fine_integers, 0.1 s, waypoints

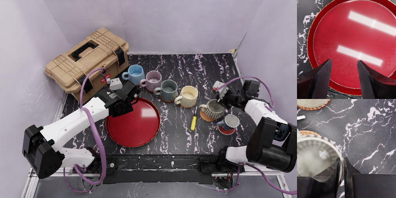R 317 -335 82, 61 45 -66, 76 -58 30, 7. L 233 171 152, 54 20 -82, 35 -94 0, 42. Camera -126 22 852, 51 2 -86, 0 -100 -3
31681,-33535,8239,-24062,-13932,-12535,697,23304,17078,15194,-28505,-5120,-9012,4181

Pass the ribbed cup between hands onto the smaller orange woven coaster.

31419,-31287,8541,-22556,-13842,-13025,0,23290,17089,15235,-28576,-5138,-8873,4236
